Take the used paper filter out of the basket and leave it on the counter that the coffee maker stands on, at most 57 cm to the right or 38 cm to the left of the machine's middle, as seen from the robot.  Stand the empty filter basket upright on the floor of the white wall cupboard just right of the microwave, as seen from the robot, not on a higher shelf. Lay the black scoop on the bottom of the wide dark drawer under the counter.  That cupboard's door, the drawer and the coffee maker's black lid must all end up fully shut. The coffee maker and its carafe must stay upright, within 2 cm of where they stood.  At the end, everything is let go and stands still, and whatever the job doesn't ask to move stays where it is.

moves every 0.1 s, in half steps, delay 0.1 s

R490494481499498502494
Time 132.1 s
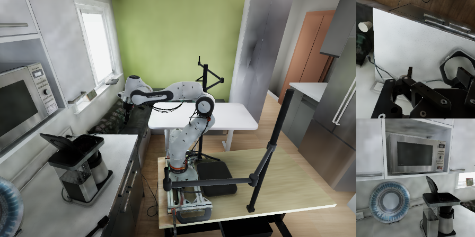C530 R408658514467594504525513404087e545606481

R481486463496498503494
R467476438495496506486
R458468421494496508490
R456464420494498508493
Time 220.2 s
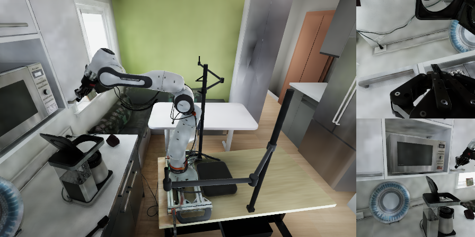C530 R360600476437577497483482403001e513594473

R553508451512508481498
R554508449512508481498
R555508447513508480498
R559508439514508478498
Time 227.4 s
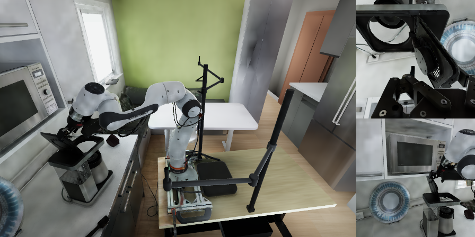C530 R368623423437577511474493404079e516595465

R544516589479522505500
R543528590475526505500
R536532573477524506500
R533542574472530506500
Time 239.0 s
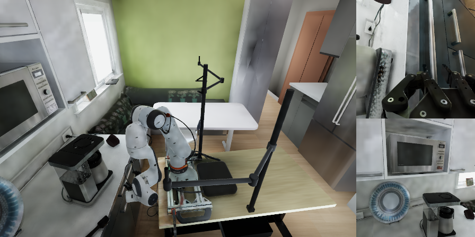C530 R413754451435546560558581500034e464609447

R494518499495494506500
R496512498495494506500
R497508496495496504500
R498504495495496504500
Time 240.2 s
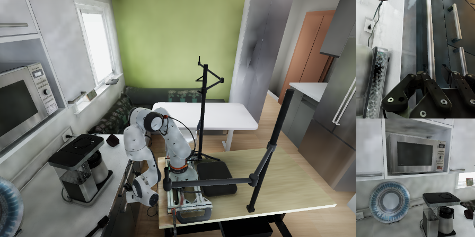C530 R412757451433546558556583499034e461612446

R500496500
R498496499
R498496499
R498496499
R498496499
R498496499
R498496499
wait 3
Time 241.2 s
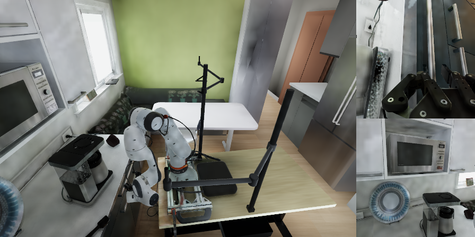C530 R412757451432546558556583499034e462611446

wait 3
R492510507
R482518513
R478524516
R476530515
R477534508
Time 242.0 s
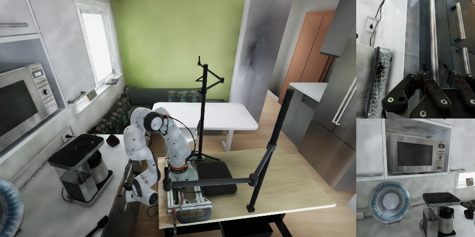C530 R410757453431545557555584501034e461611446

R478538504
R483536502
R481534501
R479534500
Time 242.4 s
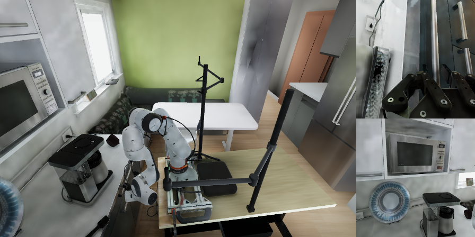C530 R408758454431545557555583501034e460613446

R475532500
R473532499
R473530499
R476526499
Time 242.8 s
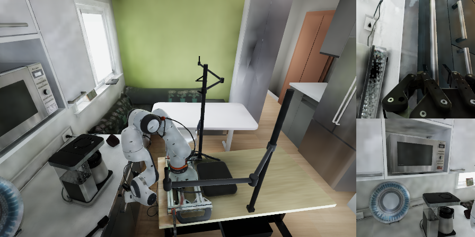C530 R407760454432545557556583501034e458614445

R479522500
R484520501
R487518500
R488516501
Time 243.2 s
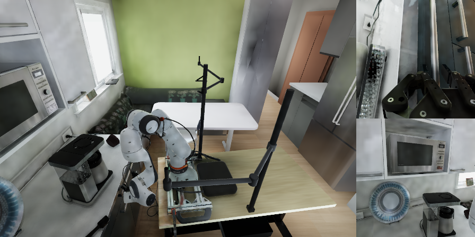C530 R406761453432545558556583501034e457615445

R493512501
R496508500
R496506500
R496504500
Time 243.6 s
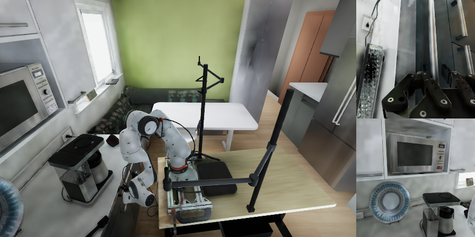C530 R405762454432546558556583500034e456616445

R496502500
R496502500
R496500500
R494500499
R494500499500500500465
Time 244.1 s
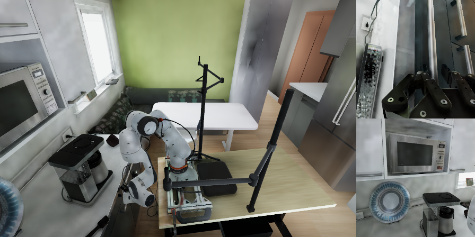C530 R405763454432546558556583499034e455616445

R494500499500500500465
R496500500500500500469
R501500503501500498478
R503494499501500498483
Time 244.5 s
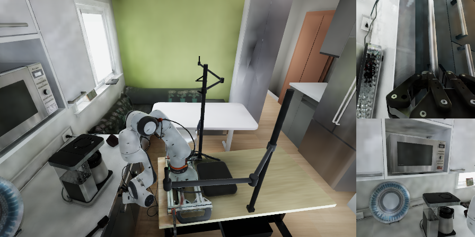C530 R405763453433546558556583499017e455617445

R503494499501500498483
R503494499501500498483
R503494499
R503494499
R503494499
R503494499
R503494499
R503494499
R503494499
R503494499
R503494499
R503494499
R503494499
R503494499
R525494500501500494490
R546494499500500487490
R577494500500500478490
R606496500501500469490
R614496499501500469490
R634496498500498466490
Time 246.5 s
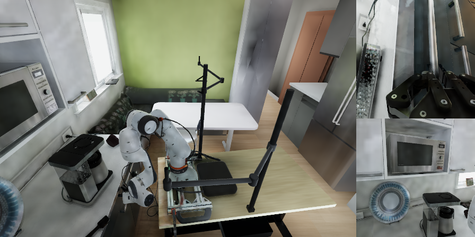C530 R407763453435549558559581499017e456615446

R648496499499498463490
R634496498500498466490
R636496499498498465490
R639496498499498463490
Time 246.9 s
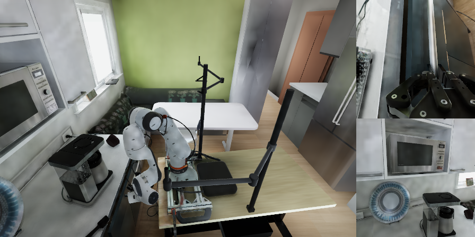C530 R420763453441556559568573499017e461611447

R621496498499498468490
R627496499497498467490
R632496499498496465490
R618496499496496469490
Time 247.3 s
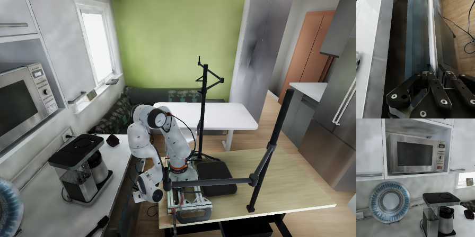C530 R432763453449562559577564499016e466608448

R615496500496498469490
R608496501497498471490
R599496500498498474490
R590496500497498476490
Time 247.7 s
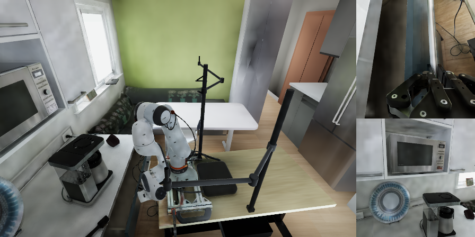C530 R443763453456568559583555499016e471605449

R577496500497496480490
R570496501498496483490
R564496500497498485490
R561496500499498486490
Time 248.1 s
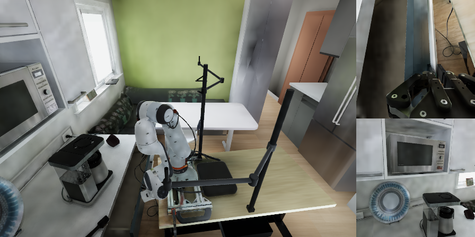C530 R450763453460571559587550499016e474603450

R559496499499498486490
R558496501499498486490
R558496501498498487490
R556496500498496487490
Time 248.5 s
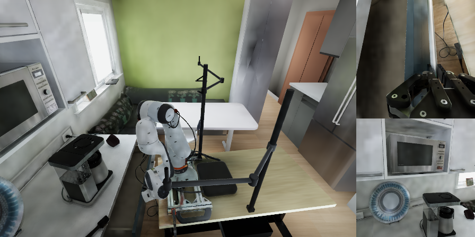C530 R453763453463572559588547499015e475603450

R552496500497496489490
R552496500497498489490
R552496500497498489490
R552496500497498489490
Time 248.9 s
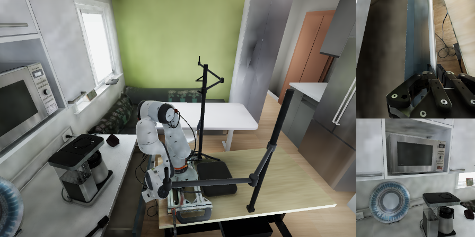C530 R453763453463572559589546499015e475603450

R552496500496498491490
R552496500496498491490
R552496500496498491490
R552496500496498491490
R531496501496498491514
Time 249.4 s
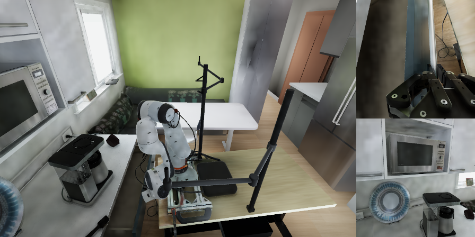C530 R453763453463572559589546499015e475603450

R512496502496498491506
R512496502496498491519
R508494506498498495511
R509492509500498496511
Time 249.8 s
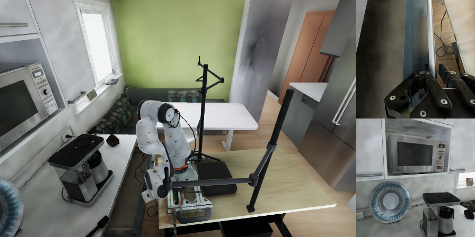C530 R454764452465574558590544499029e475603451

R507490508
R507490508
R507490508
R507490508
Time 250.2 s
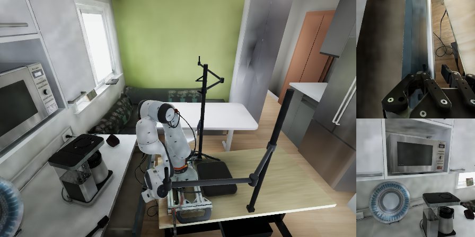C530 R454764452465574558590543499035e475602451

R507490508
R509492509
R508496506
R507498504
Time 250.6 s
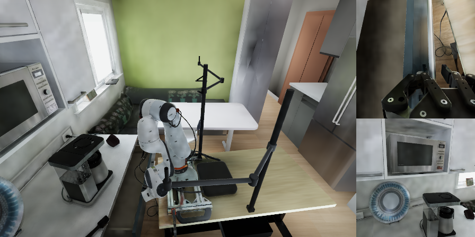C530 R454763453466574558591542500035e477601452

R514486487
R520472470
R510444451497500501500
R494420438
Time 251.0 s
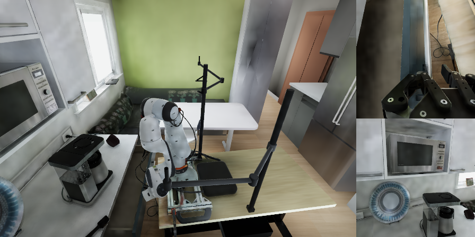C530 R457761452468575559591541498035e482600453

R471410417486506501500
R453408401477512501500
R445420399473516499500
R447434404473516499500
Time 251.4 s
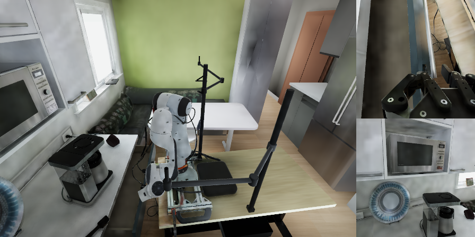C530 R454750440472579554592539490035e498595459

R454448412475516496500
R473472440485512494500
R472476442488510493500
R470478437486510493500
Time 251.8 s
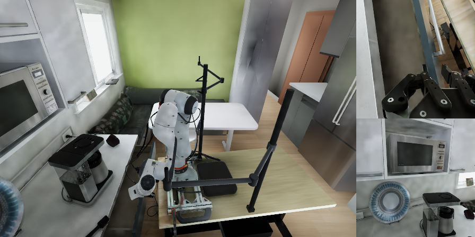C530 R447741428476586545590537478035e505594464

R462474426484512492500
R469482443489508492500
R464482440490508493500
R461484437489508490500
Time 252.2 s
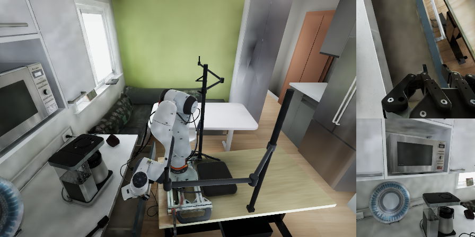C530 R442736419479590538590533471035e505594464

R455482427488508489500
R465492443492506489500
R463496442490508488500
R460496438491508486500
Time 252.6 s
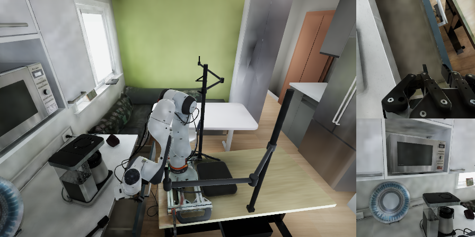C530 R436731410481593531590529467035e503594464

R452492427488510485500
R462500444493508487500
R458500442493508487500
R458500437491508486500
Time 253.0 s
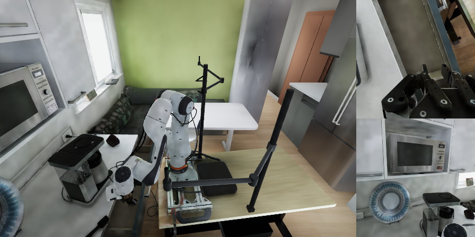C530 R430727401484596524590524463035e500595463

R452494427490508485500
R461500445493508487500
R457502444493508487500
R454504442492510485500
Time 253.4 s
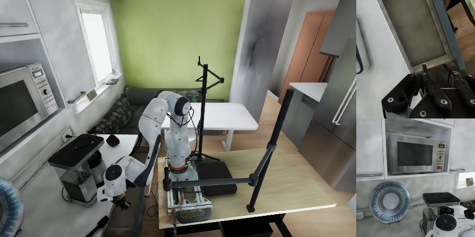C530 R425723392487598517589519459035e495595461

R446500431489510483500
R455506447494508486500
R447514450494512486508
R439522452495518484508
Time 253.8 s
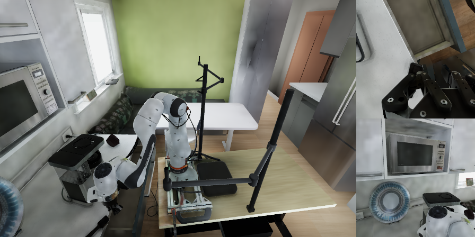C530 R418719384489599509588514455036e490596459

R429524447493522483506
R420532451493526483512
R420538458495528484512
R429544467499526486511
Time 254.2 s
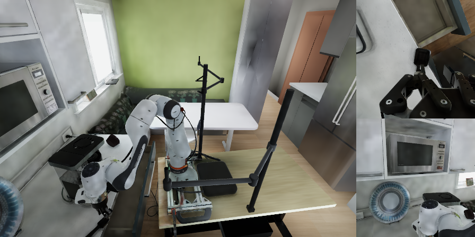C530 R408718377492600503585508447047e482599456

R442544472500526487500
R458542478502522488500
R466540482502520488506
R473538488504518488506
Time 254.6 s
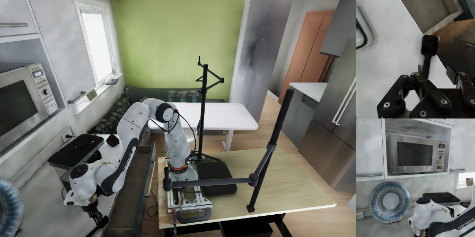C530 R399719373494600499580504440055e475602454

R478536491504516488500
R480536494506516489500
R482536495507516488500
R484538496507516488500
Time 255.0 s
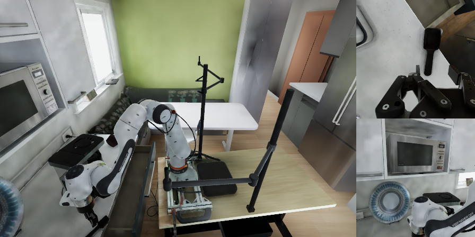C530 R395720371495600498578503437061e471603452

R483538498507514488500
R489538499507512488500
R495536502507512488500
R500534504508510489500
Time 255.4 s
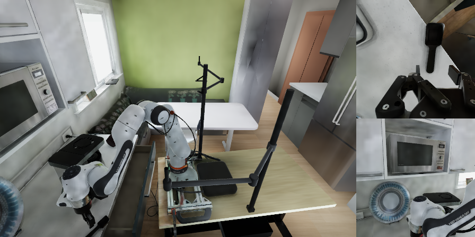C530 R392720370495600497576501435061e470605452

R502534505508510489500
R503534506508510489500
R503534506508510489500
R503532504506506492500
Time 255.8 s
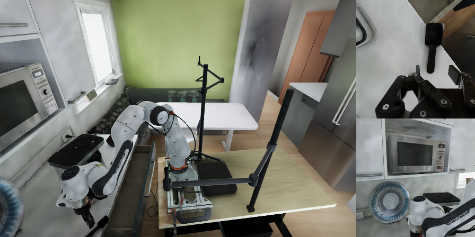C530 R392721370497600498575501434061e468605451

R499524502505504494500
R499514502
R499504502
R499496502
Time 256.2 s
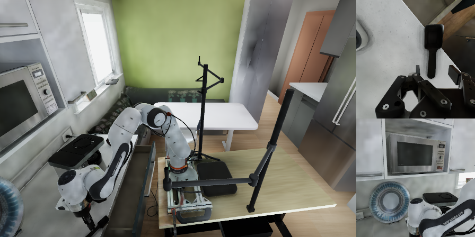C530 R393725370501600500573499431061e465607450

R501494503
R501494503
R503496504
R503496504
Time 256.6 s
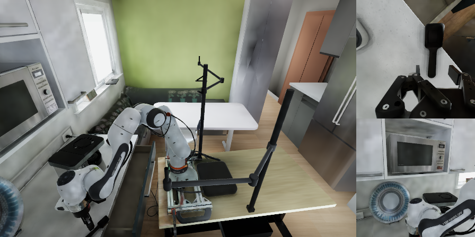C530 R392725370501600500573500432061e465608450

R503496504
R502496505
R502496505
R502498505
R502498505
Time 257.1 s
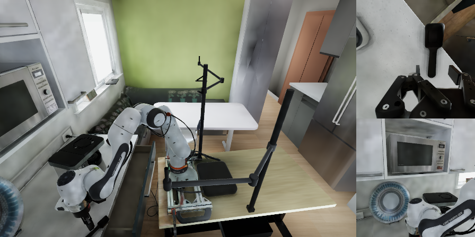C530 R392725370500600500573500432061e465608450

R503500504
R503500504
R503502504
R503502504
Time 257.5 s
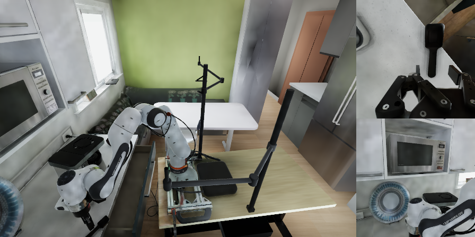C530 R392724370500600501573500432061e465607450

hold
hold
hold
hold
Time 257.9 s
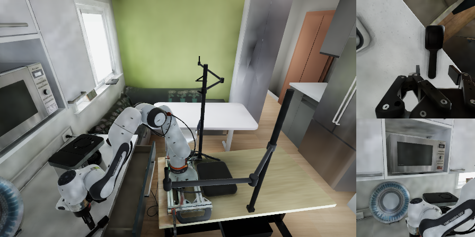C530 R393724371500600501573500432061e466607450

hold
R504518497497498501491
R509536496497496501491
R512552495497494501486
R511560492497494501493
R507560488497494501495
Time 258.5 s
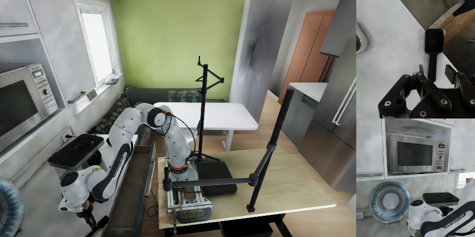C530 R395728372501600501574500432046e465607450

R501550485
R496544482
R493538483
R491536482
